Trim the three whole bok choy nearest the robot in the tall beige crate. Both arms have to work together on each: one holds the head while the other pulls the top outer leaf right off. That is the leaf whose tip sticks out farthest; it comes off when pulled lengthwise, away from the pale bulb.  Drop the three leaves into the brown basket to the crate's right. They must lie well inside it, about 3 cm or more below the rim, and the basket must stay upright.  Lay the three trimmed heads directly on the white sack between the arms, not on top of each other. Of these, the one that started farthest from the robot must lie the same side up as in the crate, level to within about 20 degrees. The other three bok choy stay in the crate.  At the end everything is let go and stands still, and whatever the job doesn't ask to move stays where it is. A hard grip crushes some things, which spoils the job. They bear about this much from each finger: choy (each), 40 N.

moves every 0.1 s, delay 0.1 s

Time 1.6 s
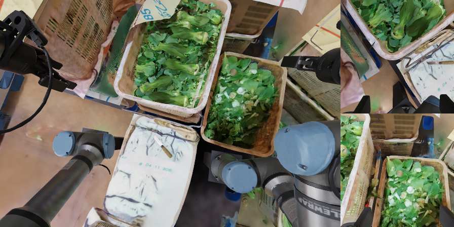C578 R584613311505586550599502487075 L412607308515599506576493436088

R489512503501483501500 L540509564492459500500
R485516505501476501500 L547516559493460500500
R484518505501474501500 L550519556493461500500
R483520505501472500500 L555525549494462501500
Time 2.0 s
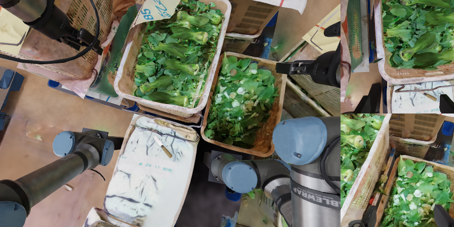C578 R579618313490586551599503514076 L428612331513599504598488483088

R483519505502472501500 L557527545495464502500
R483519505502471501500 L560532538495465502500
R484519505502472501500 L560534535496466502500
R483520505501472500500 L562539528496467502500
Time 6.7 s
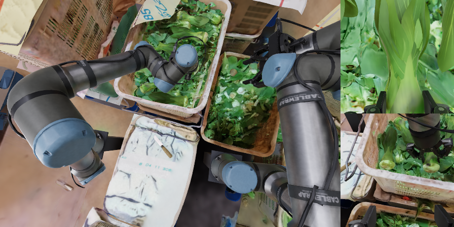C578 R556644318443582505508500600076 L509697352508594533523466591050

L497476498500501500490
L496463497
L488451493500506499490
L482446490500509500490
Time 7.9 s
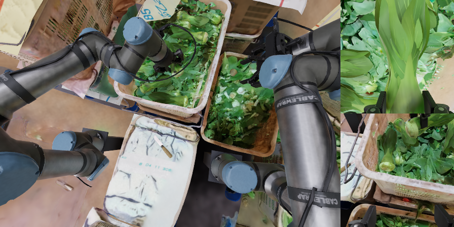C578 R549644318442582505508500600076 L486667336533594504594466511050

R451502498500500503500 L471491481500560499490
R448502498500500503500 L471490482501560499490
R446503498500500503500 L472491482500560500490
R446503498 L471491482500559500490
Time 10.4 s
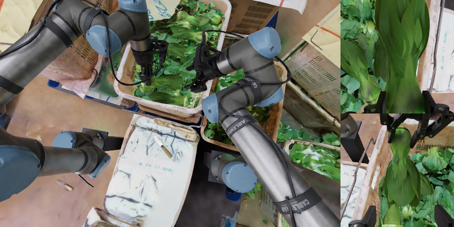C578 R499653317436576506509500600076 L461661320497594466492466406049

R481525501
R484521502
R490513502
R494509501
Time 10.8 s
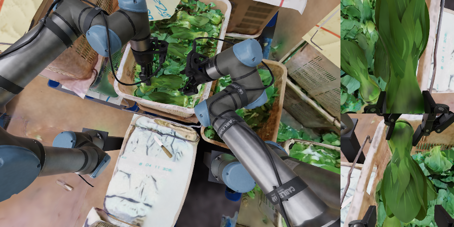C578 R493661317436576507510500599076 L461661320497594466492466406049

R498503500500500500460
R499501500500500500460
R500500501500500500460
R500500501500500499460
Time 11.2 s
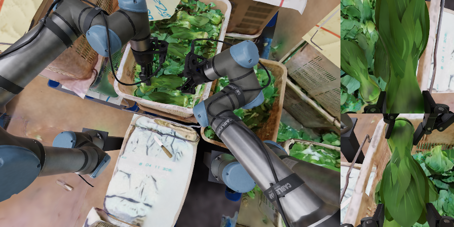C578 R493662317436576507510500599041 L461661320497594466492466406049

R500500501500500500460
R500500501500500500463
R500499500500500500463
R500500500500500500463
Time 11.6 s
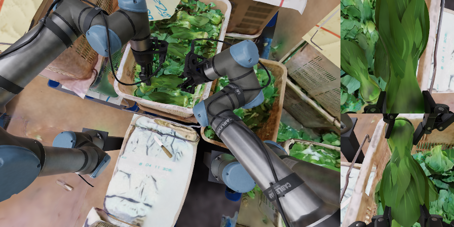C578 R493662317436577506510500599037 L461661320497594466492466406049

hold
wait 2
R502500500
R504500499
R510500499
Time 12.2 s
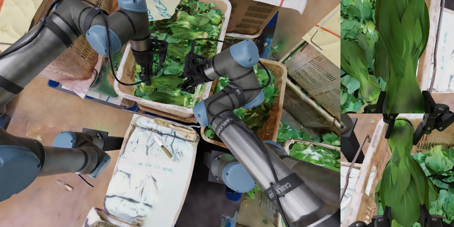C578 R493661317436576506510500600037 L461661320497594466492466406049

R515500498
R525499497
R532498495
R545496494
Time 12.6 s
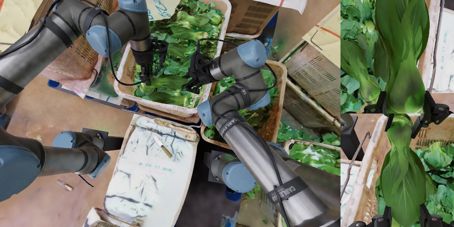C578 R503661316436576507510500599037 L461661320497594466492466406049

R551495493
R559492492 L500501490
R561489492 L499501481
R564487493 L497502459500502500490
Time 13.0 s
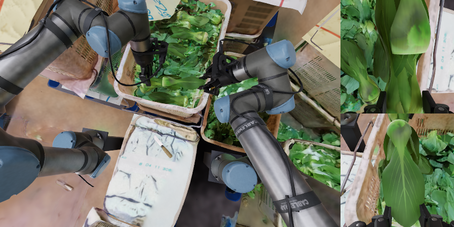C578 R522659314436577506510500599037 L461661317497594466492466406049

R565487493 L497502446
R565493493500501499490 L496503429500503499490
R565499494 L496503425
R563510495500501497490 L494505421500503498490
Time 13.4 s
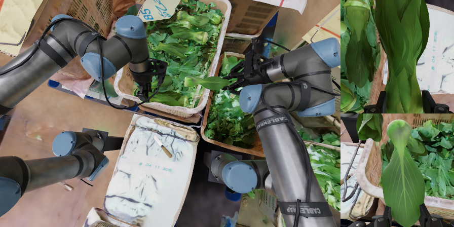C578 R548657312437577507511500599037 L459662290497594466489466407049

R563516496499501497490 L494507422
R562521496499501496490 L493513424500503499490
R563522497499501497490 L492519425499502499490
R562522496499501497490 L489527428499503499490
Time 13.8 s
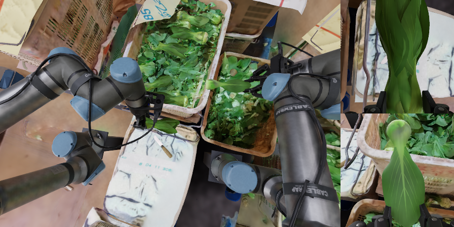C578 R569663311440580507512500599037 L457667266497594466485466407049

R562522496499501497490 L488532429500503499490
R560523496499501496490 L488535430500503499490
R559524497499501496490 L488535430500503499490
R549530496499502495490 L487535430
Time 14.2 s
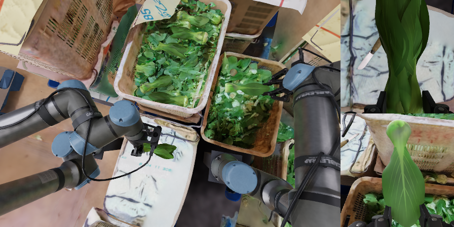C578 R591671310444582507513501599037 L453679240497594466482466408049

R542536496499502494490 L487535430500503499490
R528546496498503492490 L487536430
R520552496497503491490 L487536430499503499490
R513556495497504490490 L487536430499503500490
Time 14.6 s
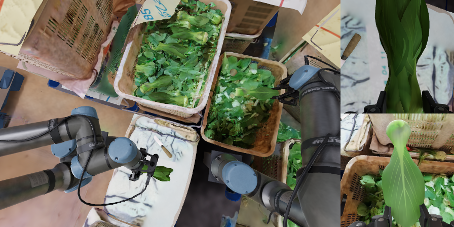C578 R603687309452588507517501599037 L449692214497594466478466408049

R511557496498503490490 L487536430499503499490
R511558496498504490490 L487537431500503499490
R511558496497504490490 L486538431
R511557495497504490490 L487543440500502500490
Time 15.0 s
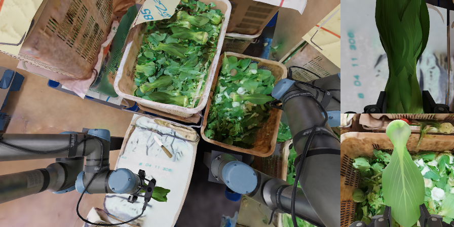C578 R608708308465593507522501598037 L444705189497594466474466409050

R510557495497503490490 L488548447
R510557495497503490490 L489557460
R511558496497503490490 L490563467
R510552496498503491490 L491567476
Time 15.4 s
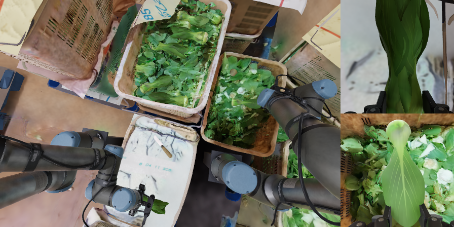C578 R613731306479598506526500596037 L441728171497594466473466410050

R509547496498503492490 L493566479
R506532497498502494490 L494557485
R504523498499502496490 L496548489
R501510499 L498534495
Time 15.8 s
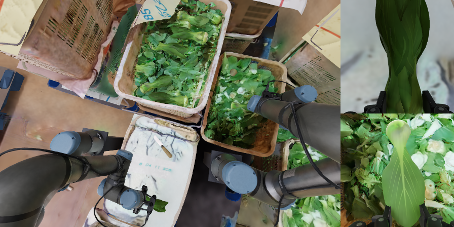C578 R615742306486599505529500596036 L439746166497594466473466410050

R500505498 L499526497
L499515499
L499510499
L500504500
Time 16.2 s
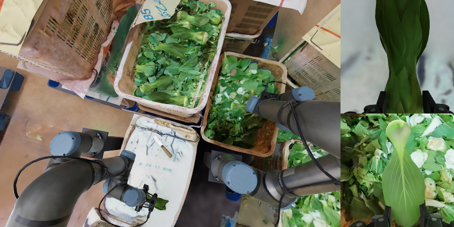C578 R615743305486599505530499596036 L439753165497594466473466410050

hold
hold
hold
hold
R500499500499499500540 L500500500500501500521
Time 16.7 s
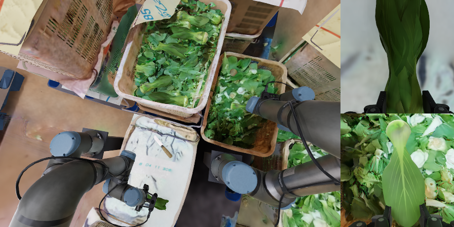C578 R615743305486599505530499596036 L439754165497594466473466410050

R500498500500499500540 L500500500500501500521
R500496501500500500540 L500498500500501500521
R500495501500500500529 L500496500500500500516
R498489501500500501517 L500484500
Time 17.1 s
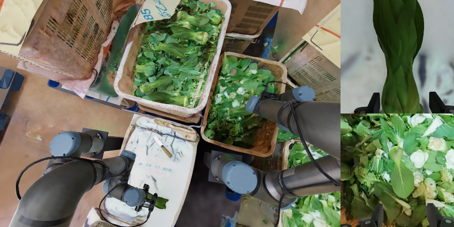C578 R615742305486599504529500596072 L439753165496594466473466410070

R498484502 L500473501
R494471503501499503500 L504456509501494500500
R492463504501498504500 L507448518502488501500
R488451506501498506500 L513444534504477502500
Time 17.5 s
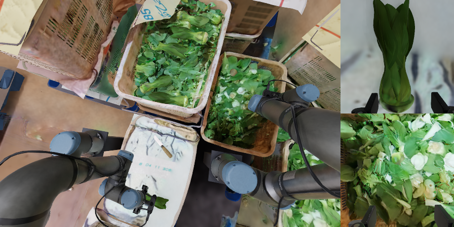C578 R613733305483598504527501596076 L440740168498594467479467408070

R487447505501498506500 L517446545505470502500
R486442505502497506500 L521449557506463503500
R487442505502497506500 L522450561507461503500
R487442506502497506500 L522452563507460504500
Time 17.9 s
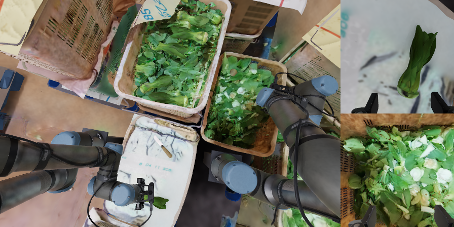C578 R607710307474597505524501597076 L447719190508597476527475407070

R486443506501497506500 L523451563508459503500
R486443505502497506500 L523451563507459503500
R485443506502497506500 L523451564507459503500
R481446506502497507500 L521452564506460504500
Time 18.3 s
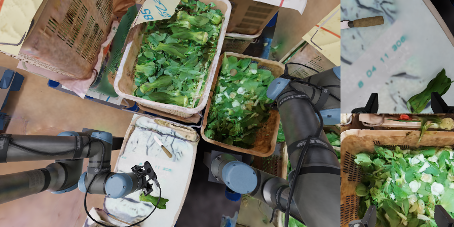C578 R602689309467594506520501598076 L455701214512599491572485432070

R476450507501497507500 L521452564505460505500
R468455508501497507500 L519453565503459507500
R462458509501497506500 L518454566502459507500
R457461510502497506500 L516455567501459508500
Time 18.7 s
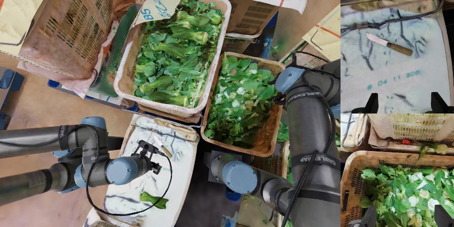C578 R590673311459591505516502599076 L462684238505600500597495477070

R455462510502497507500 L516455567500459508500
R455463510502497507500 L517457567499459508500
R455463510501497507500 L519460568499459507500
R455462510501497507500 L522469569498460507488
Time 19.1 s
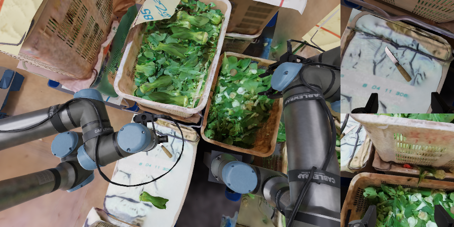C578 R575661314452587505512501599076 L468670260497600499597504523070

R455462510501497507500 L524476571497460507488
R459466509501498506500 L528485572496459507488
R463470509501498505500 L531490573495459506500
R474479506501498504500 L532499573494459505500
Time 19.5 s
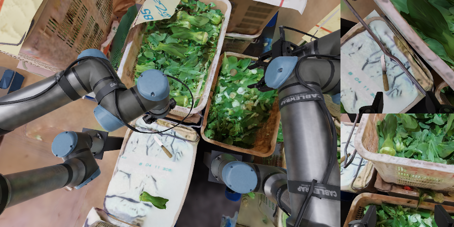C578 R560649317445583504509501600076 L478663286490599491572513569058

R482485504501498503500 L531503573493459504500
R493493502 L528514567493461503500
R497496502 L526521561494464503500
L519535542495473502500
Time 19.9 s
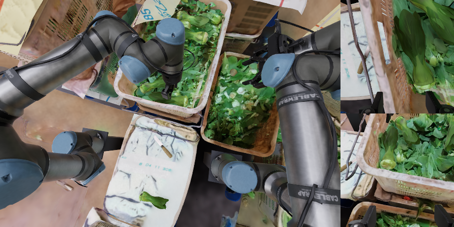C578 R556645318443582504507500600076 L488667312494597478529522593058

L514542527496480501500
L505547505498490500500
L501546495499496500500
L499535491
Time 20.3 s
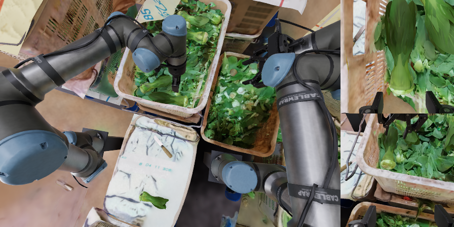C578 R556645318443582504507500600076 L491684317497597475512525596058

L500524493
L500510496
L500505497
hold
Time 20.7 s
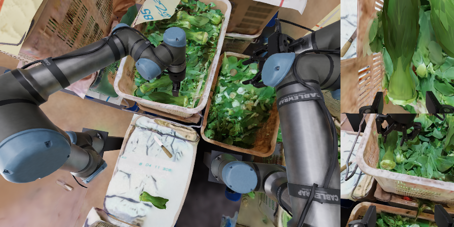C578 R556645318443582504507500600076 L491688316497597475513525596058

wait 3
L499505498
L499510497
L499521494499500501500
L499528492498499501500
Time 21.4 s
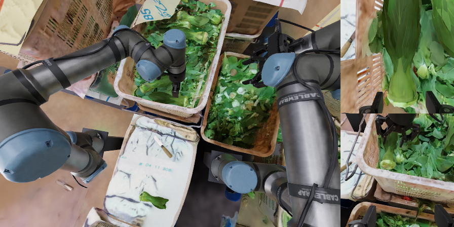C578 R556645318443582504507500600076 L491692315497597474513526596058

L498534490
L498534490
L499529491
L499523493
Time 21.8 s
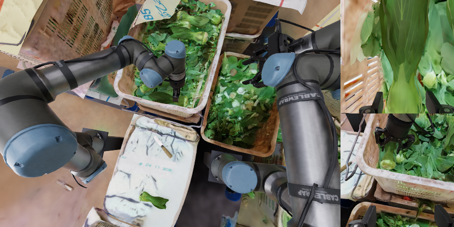C578 R556645318443582504507500600076 L490704312497596473512527595058

L500514496
L500509498
L500503499
hold
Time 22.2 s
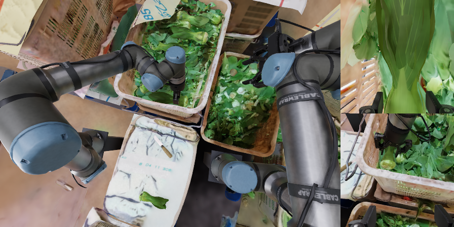C578 R556645318443582504507500600076 L490708311497596473512527595058

L500499500500500500460
L500498500500500500460
L500498500500500500460
L500499500500500500460
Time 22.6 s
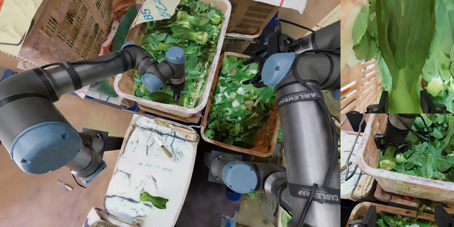C578 R556645318443582504507500600076 L490708310496596473511528595044

L500499500500500500460
L500499500500500500460
L500499500
L501499501
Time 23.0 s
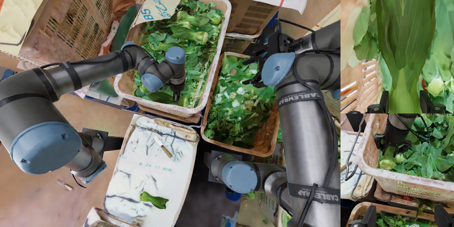C578 R556645318443582504507500600076 L490708311496596473511528595043

hold
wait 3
L500496501
L500491502
L500476506
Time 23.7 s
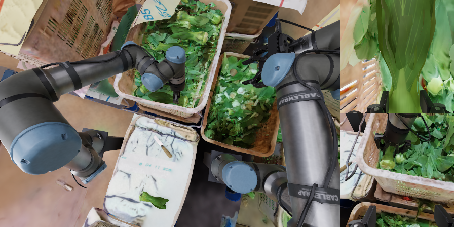C578 R556645318443582504507500600076 L490706311496596472511528595043

L499465509500502500490
L495449510500504500490
L492442509500506500490
L488436507500510499490
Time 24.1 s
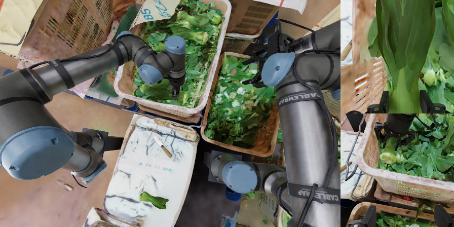C578 R556645318443582504507500600076 L488687314495596472517528594043

L486438506500514499490
L484450505501525500490
L483461506501534500490
R499500500 L483477505500548500490
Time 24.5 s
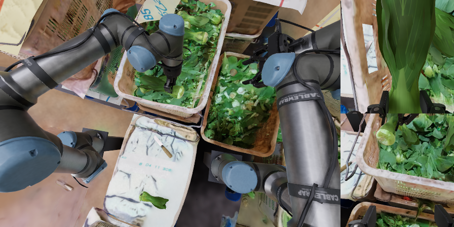C578 R556645318443582504507500600076 L482670315486596476548528583043

L483485506500554500490
R493501500 L483492505500559500490
R487501499 L483494506500559500490
R473502499500501501500 L483493505500560500490
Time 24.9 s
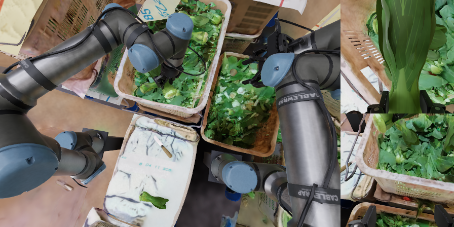C578 R554645318443582504508500600076 L477667317474596489588528538043

R464502499500501502500 L483493506500560500490
R455503499500500503500 L483493505500559500490
R453503499 L484493506500559500490
R451504499500500503500 L484494505500559500490
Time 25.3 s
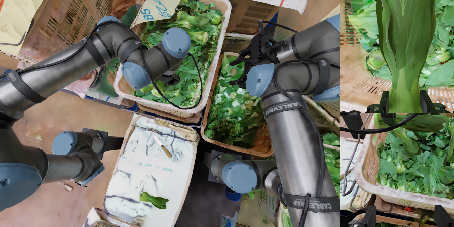C578 R539646318440580504508500600076 L471664319474596510590528466043

R451504499 L484493505500560500490
R451504499501501503500 L484493505500560500490
R450503499 L484492506501559500490
R455503499500500502500 L486494505501553500490
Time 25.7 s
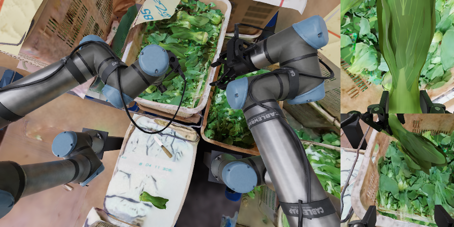C578 R521647318438578506509500600076 L465662321488596525540528413043

R460503499500500502500 L488494504500548500490
R473503499 L492497503500534500490
R481502499 L494497502500523500490
R492501499 L497499501500509500490
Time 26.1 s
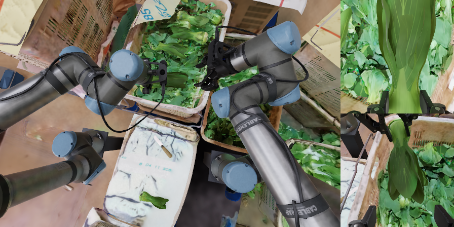C578 R509648318436577506509500600076 L462660322502596528493528404043

R497502499 L498499501500504500490
R500502499
hold
hold
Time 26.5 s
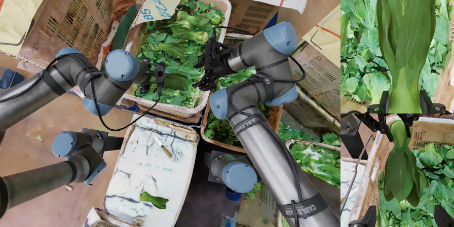C578 R508648318436577506509500600076 L461660322502596528492528404043

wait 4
R498503500
R495506500
R489514500
R484521500
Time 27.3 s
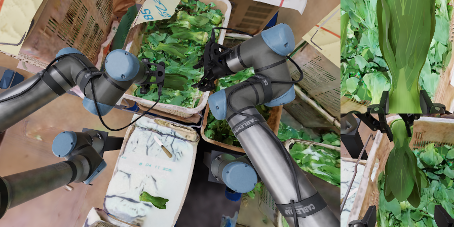C578 R507650317436577506509500600076 L461660322503596528492528404043

R481526500500500501500
R479527501
R482523501
R485519501
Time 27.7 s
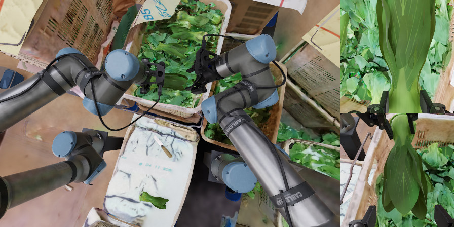C578 R499660318436576506509500600076 L461660322503596528492528404043

R491512501
R493509501
R497504500499500500460
R500501500499500500460
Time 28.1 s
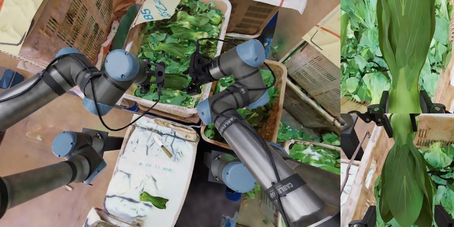C578 R497663318436576506509500600074 L461660322503596528492528404043

R501500500499500500460
R501499501500500500460
R500499501500500500460
R500499501500500500468
